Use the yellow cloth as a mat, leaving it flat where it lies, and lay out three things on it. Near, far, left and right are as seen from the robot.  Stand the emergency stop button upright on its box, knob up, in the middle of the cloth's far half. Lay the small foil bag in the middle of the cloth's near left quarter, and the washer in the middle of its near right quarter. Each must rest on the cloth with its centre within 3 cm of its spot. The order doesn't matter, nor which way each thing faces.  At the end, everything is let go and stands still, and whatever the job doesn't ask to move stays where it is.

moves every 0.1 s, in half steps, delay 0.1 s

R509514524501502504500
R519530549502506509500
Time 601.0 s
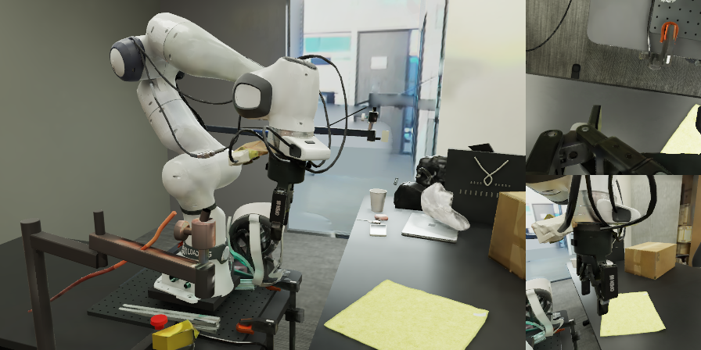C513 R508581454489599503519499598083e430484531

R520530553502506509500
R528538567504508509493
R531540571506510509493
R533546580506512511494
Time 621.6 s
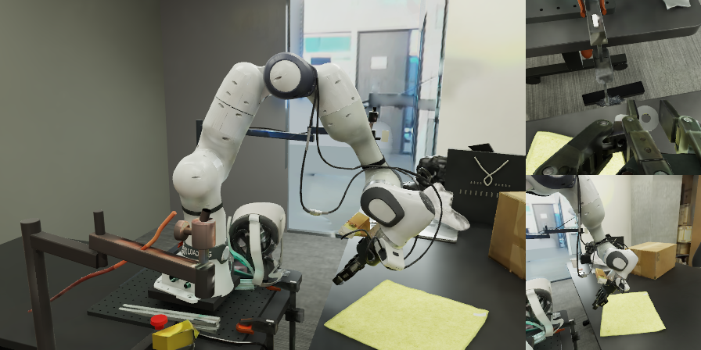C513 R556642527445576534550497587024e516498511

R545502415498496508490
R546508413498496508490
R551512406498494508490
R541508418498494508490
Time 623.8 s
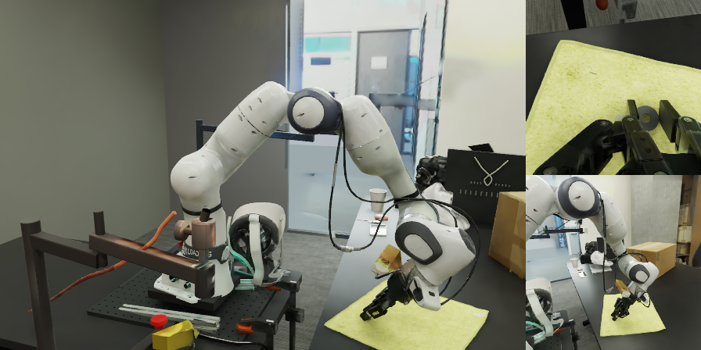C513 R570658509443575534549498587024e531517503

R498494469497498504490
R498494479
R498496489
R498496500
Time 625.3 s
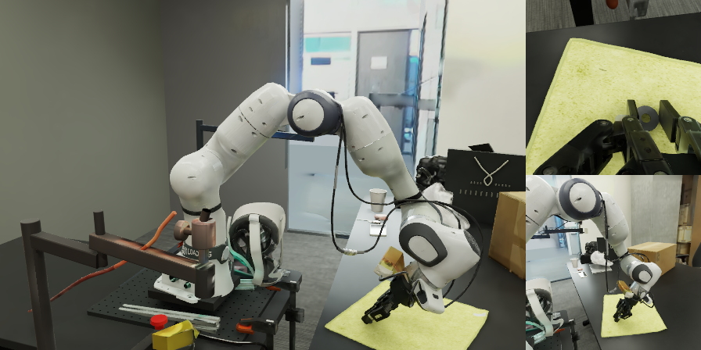C513 R569658506441574533548499588024e531518502

R500496500498500500520
R500496500498500500520
R498496500498500500514
R498498500500500502505
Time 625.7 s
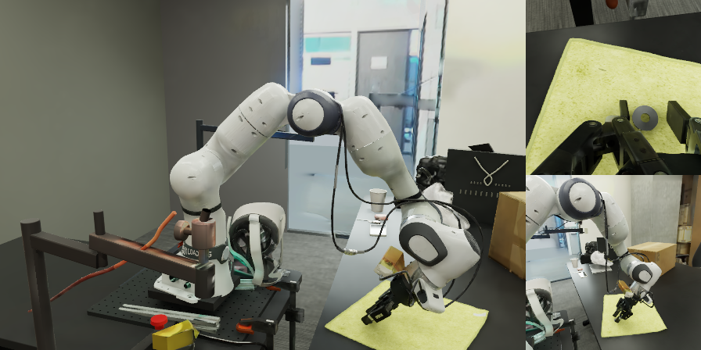C513 R570657506442574533548499588044e531518502

hold
hold
hold
hold
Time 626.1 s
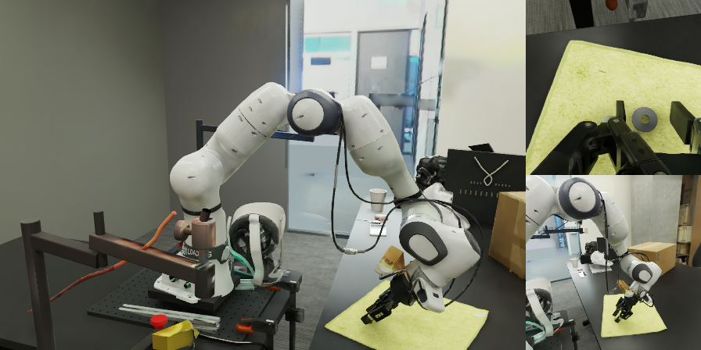C513 R569657506441574533548500588044e530517502

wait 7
R500466500
R500430502500498500500
R493396525500496500506
R484370548500494498506
R473392574498492498508
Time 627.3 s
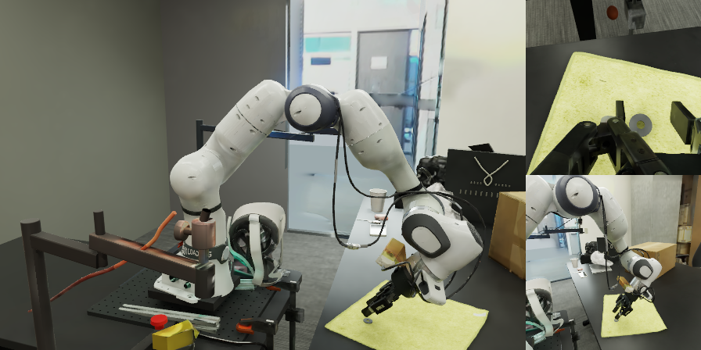C513 R570645509439573532546500589050e527511504

R460422592498494498500
R450452600500494500500
R454476577
R459486575
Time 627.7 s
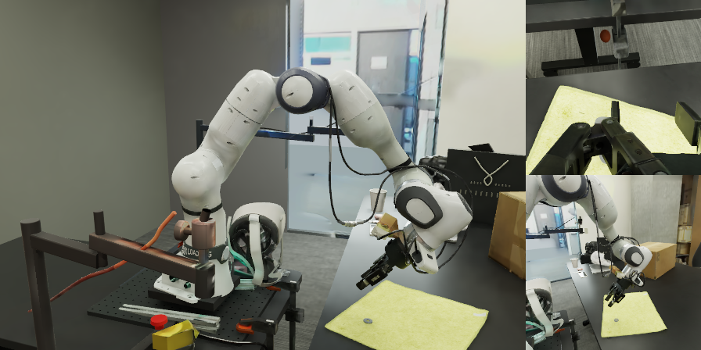C513 R566637520437572528542501591053e523505509

R462490578
R464490591503504494500
R472492578504504493500
R468494581504502493506
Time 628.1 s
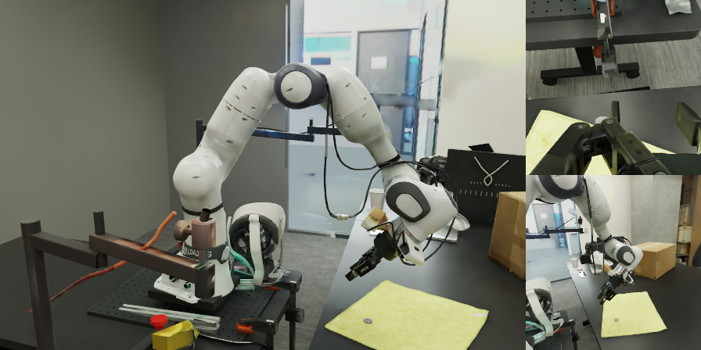C513 R561636530435571527540502592053e521502512

R463496584504502493506
R456498591503504494505
R463498576503504494500
R459502573501504494500
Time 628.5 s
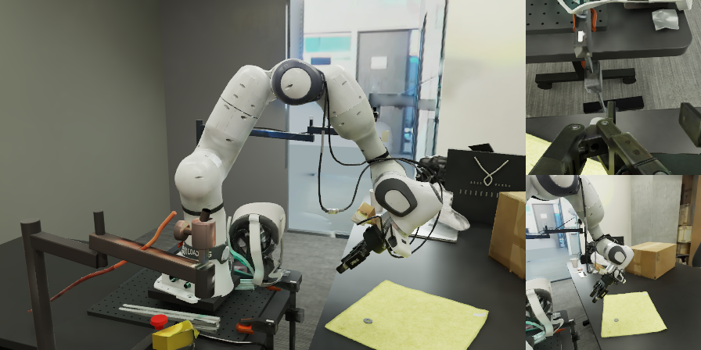C513 R555636542434571525538502593059e518499516

R453506574504504493500
R445510581504504493500
R452508566503504494500
R447512563501504494506
